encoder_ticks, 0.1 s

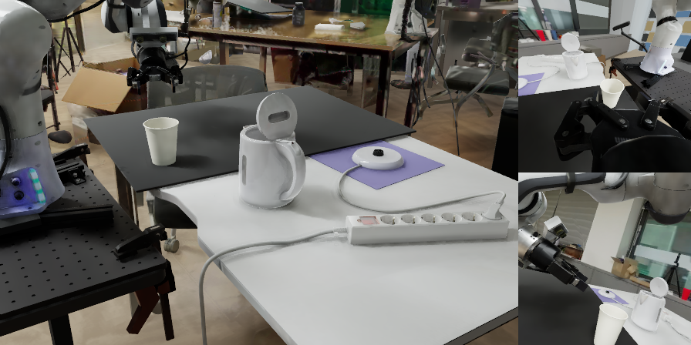R joints 17 61 44 -78 -47 52 -3, 391 244 142, -30 -89 -34, -95 32 1, 88. Camera -125 -1071 525, 49 77 -41, 84 -54 0
2239,2746,2544,1165,1509,2635,2015,88

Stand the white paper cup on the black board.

done
